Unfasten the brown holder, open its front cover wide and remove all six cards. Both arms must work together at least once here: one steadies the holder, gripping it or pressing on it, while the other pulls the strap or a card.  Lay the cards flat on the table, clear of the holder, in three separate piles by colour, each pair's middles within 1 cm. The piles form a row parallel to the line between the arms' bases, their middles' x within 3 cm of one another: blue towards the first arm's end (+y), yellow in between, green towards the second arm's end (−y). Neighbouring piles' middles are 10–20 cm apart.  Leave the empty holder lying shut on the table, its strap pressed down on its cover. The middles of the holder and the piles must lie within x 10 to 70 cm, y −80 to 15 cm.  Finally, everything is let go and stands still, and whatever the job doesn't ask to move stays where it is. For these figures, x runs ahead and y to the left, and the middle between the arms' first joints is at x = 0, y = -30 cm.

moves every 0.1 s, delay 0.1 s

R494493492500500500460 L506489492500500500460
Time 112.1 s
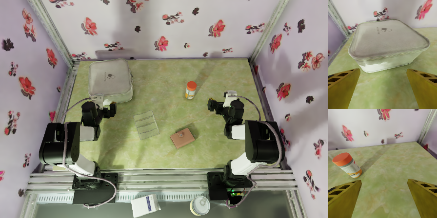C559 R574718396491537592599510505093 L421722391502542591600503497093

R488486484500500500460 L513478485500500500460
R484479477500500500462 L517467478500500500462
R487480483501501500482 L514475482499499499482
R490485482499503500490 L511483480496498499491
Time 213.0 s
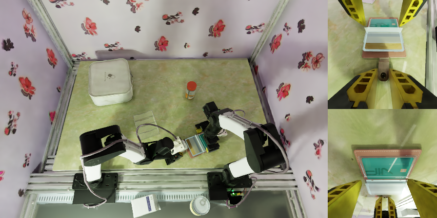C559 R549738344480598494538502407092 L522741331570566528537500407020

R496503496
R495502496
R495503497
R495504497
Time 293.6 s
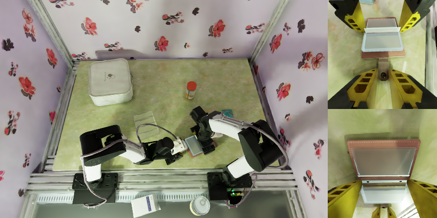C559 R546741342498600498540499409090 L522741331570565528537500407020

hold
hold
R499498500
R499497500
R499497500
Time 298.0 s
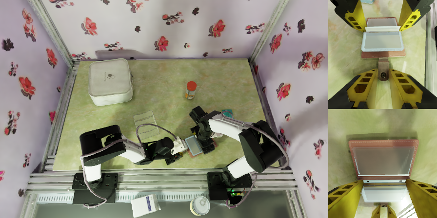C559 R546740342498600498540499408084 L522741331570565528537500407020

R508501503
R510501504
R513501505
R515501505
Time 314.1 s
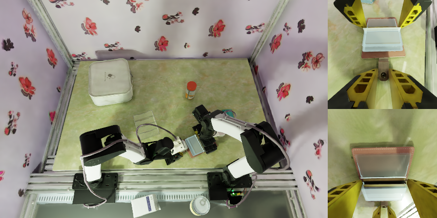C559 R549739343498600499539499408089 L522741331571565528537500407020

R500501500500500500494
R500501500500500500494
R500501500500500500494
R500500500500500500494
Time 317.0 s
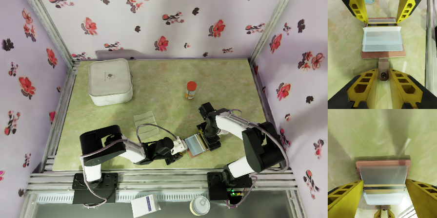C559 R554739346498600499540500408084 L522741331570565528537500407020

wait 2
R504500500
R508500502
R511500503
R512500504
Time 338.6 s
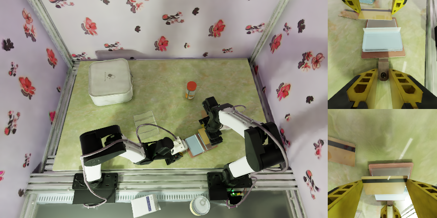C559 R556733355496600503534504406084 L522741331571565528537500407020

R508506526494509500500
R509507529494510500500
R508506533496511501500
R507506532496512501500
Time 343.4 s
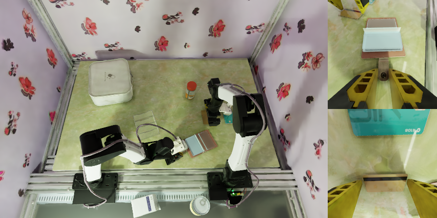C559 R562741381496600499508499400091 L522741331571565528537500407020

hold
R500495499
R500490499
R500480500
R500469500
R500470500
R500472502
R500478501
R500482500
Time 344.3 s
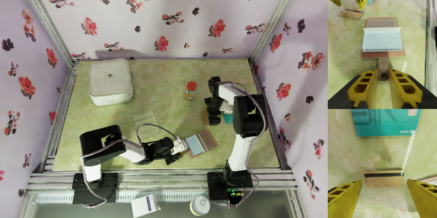C559 R562738380496600497507498400091 L522741331571565528537500407020

R500483502
R500483503
R500484503
R500489502
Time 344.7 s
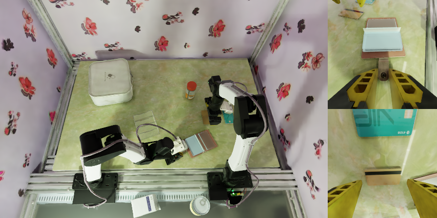C559 R562735381496600499507499400091 L522741331571565528537500407020

R500496499
hold
R500502499
hold
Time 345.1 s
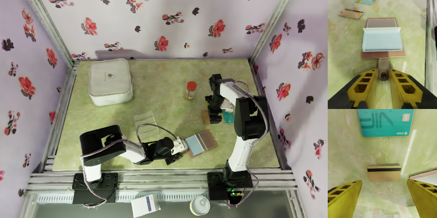C559 R562733381496600499507499400091 L522741331571565528537500407020

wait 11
R500501485497495504495
R500500470495490508495
R499499469495489508494
R501495465496487511494
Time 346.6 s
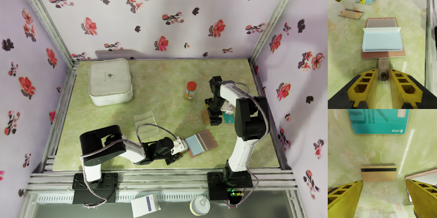C559 R562735376493600495511496401085 L522741331571565528537500407020

R500493462497486513494
R500495465497488511494
R499495462497486513494
R498495463497486513494
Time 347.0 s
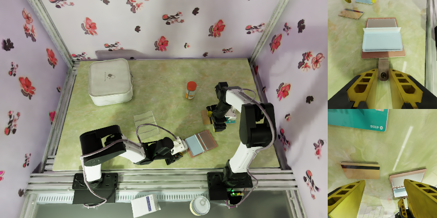C559 R562733366482598491523496403075 L522741331571565528537500407020

R499496463497487513494
R498497466498488512494
R497499470498489512495
R496500472498491511500
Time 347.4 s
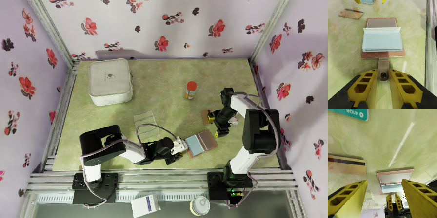C559 R563733357474596488532497405068 L522741331571565528537500407020

R497500476499492509500
R496499480499494508500
R497500486499495506500
R497503489499497506500
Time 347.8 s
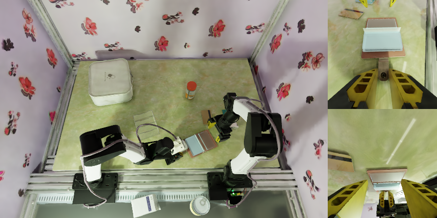C559 R563734352468594485539499408066 L522741331571565528537500407020

R497506490498498505500
R497508491498499505500
R497508495499499504500
R498507497500499503500
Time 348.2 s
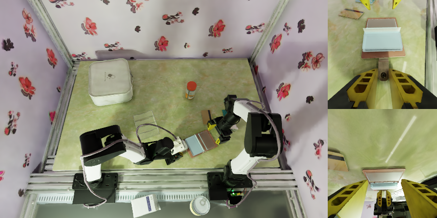C559 R562735350466592484540498408066 L522741331571565528537500407020

R499506498
R499505498
R499505498
R499505497
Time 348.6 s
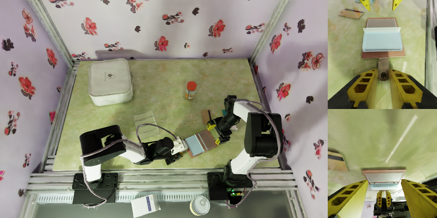C559 R562735350465592484540499408066 L522741331571565528537500407020

R499505497
R499504497
R499503499
hold
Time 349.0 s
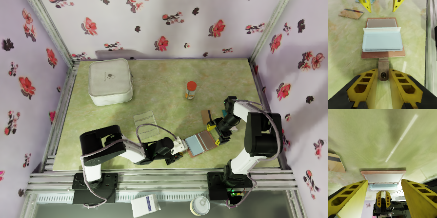C559 R562736349464592483540499408066 L522741331571565528537500407020

hold
hold
hold
R498504498
R495508497
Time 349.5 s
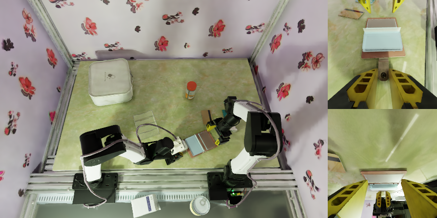C559 R562737349464592483540500409066 L522741331571565528537500407020

R495510497
R495510500
R498508501500500499500
R499507499499500498500
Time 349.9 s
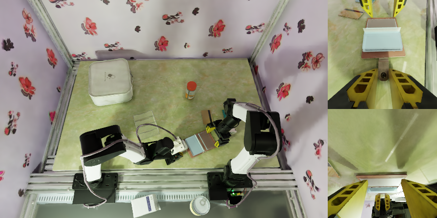C559 R561740348463591483540499409066 L522741331571565528537500407020

R500506498498500497500
R502507496498500496500
R503509494497499495500
R504510494497499494500
R504510494497499495500
R503509494497500495500
R503509494497500495500
R503509494497500495500
R503509494497500495500
R503509494497500495500
R503509494497500495500
R503509494497500495500
R503509494497500495500 L501494501500500500509
R503509494497500495500 L501488501
R503509494497500495500 L503481501
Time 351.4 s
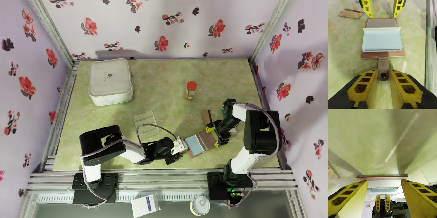C559 R561740348463591483540499409066 L522741331570565528537500407020

R503509494497500495500 L504474502
R504509494497499495500 L507468503
R504509494497499495500 L510465504
R504509494497499495500 L514463506
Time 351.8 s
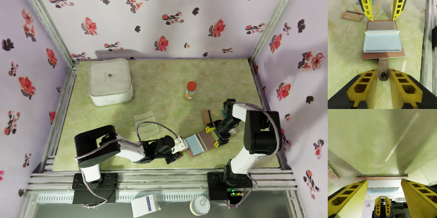C559 R561740348463591483540499408066 L522737331569567527537500407020

R504509494497499495500 L517461507501500497500
R504509494497499495500 L516464507502500495500
R504509494497499495500 L516467507503500493500
R504509494497499495500 L515469507503500491500
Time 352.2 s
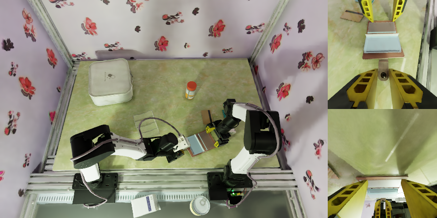C559 R561740348463591483540499408066 L522734331565572526537500407020

R504509494497499495500 L515470507503500491500
R504509494497499495500 L515470507503500491500
R504509494497499495500 L515470507503500491500
R504509494497499495500 L515472507503500491500
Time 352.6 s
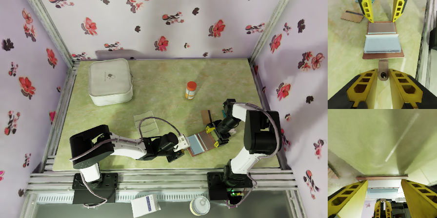C559 R561740348463591483540499408066 L523733332565571526537500407020

R504509494497499495500 L513477506503500492500
R504509494497499495500 L512483506503500493500
R504509494497499495500 L510488505502500494500
R504509494497499495500 L508492504502500495500
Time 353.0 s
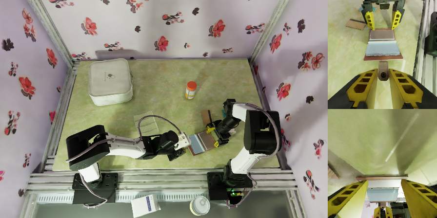C559 R561740348463591483540499408066 L524728332568569527537500407020

R504509494497499495500 L507493504502500496500
R504509494497499495500 L507494504502500496500
R504509494497499495500 L507494504502500496500
R504509494497499495500 L507494504502500496500
R504509494497499495500 L507494503502500496500
R504509494497499495500 L513485506502500496500
R504509494497499495500 L519475509502500496500
R504509494497499495500 L527469512502500496500
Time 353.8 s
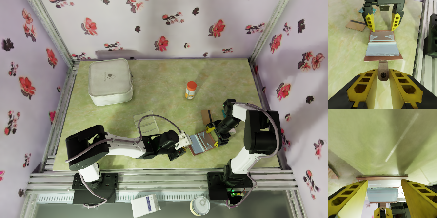C559 R561740348463591483540499408066 L525727333568569527537500407020

R504509494497499495500 L532468515502500496500
R504509494497499495500 L529483514
R505510494497499494500 L523503510498500506500
R506510494497499494500 L522512509497500508500
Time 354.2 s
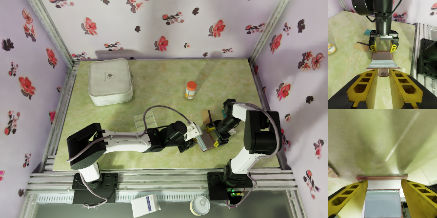C559 R561740348462591483540500408066 L538711339574560530537500407021

R506510494497499493500 L520516508497500508500
R506510494497499493500 L512520505497500508500
R506510494497499493500 L509522504497500508500
R506510494497499493500 L508524503497500507500
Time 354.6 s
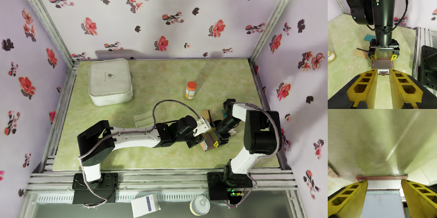C559 R561740348462591483540500408066 L545708342574561530538500407020

R506510494497499493500 L508525504497500507500
R506510494497499493500 L506525503498500507500
R506510494497499493500 L505525502498500507500
R506510494497499493500 L504524502498500506500
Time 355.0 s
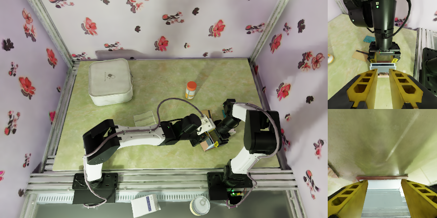C559 R561740348462591483540499408066 L549709344573561530538500407020

R506510494497499493500 L505524502498500506500
R506510494497499493500 L505524502498501506500
R506510494497499493500 L504524502498500506500
R506510494497499493500 L500524500498500506500
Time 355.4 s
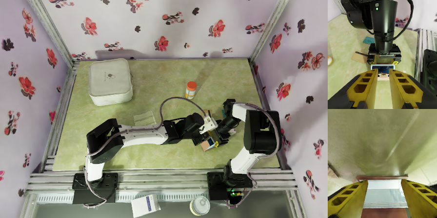C559 R561740348462591483540499408066 L552709345573561530538500407020

R506510494497499493500 L498524499498500506500
R506510494497499493500 L497523499498500506500
R506510494497499493500 L497523499498500506500
R506510494497499493500 L497523499498500506500
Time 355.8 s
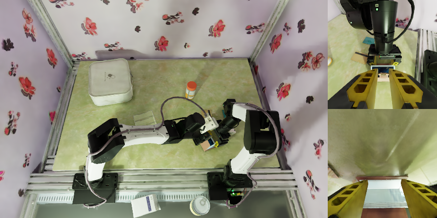C559 R561740348462591483540499408066 L552710345573562529538500407020

R506510494497499493500 L497522499498500506500
R506509494497499493500 L496517499498500505500
R506509494497499493500 L495516498498501505500
R506509494497499493500 L494516497498501505500
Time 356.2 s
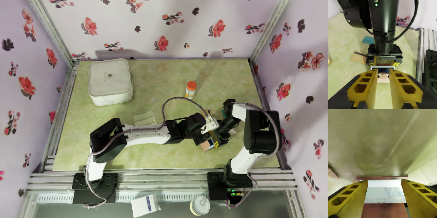C559 R561740348462591483540499408066 L553711345573562529538500407020

R506509494497499493500 L494516498498500505500
R506509494497499493500 L494515498498500505500
R506509494497499493500 L494515498499500505500
R506509494497499493500 L494514497499500505500
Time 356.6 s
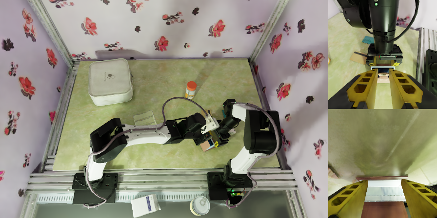C559 R561740348462591483540499408066 L553711345573562529538500407020

R506509494497499493500 L494512498499500504500
R506509494497499493500 L494511497499501504500
R506509494497499493500 L494511497499501504500
R506509494497499493500 L494510497499500504500
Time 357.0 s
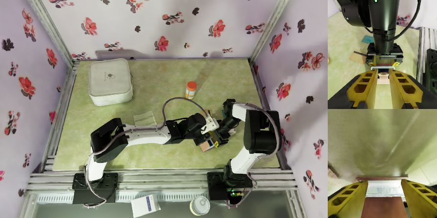C559 R561740348462591483540499408066 L553712345572563529538500407020

R506509494497499493500 L495509498499500503500
R506509494497499493500 L495507498
R506509494497499493500 L496506498
R506508494497499494500 L496505498
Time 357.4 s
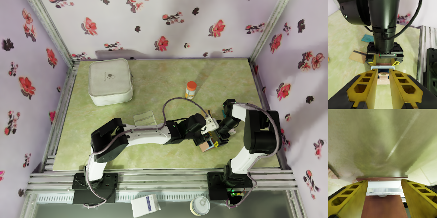C559 R561740348462591483540499408066 L553713345572563529537500407020

R506508493497499494500 L496505498
R504503497499500496513 L496505498
R502497500500500499513 L496505498
R505496503501500499508 L496505498
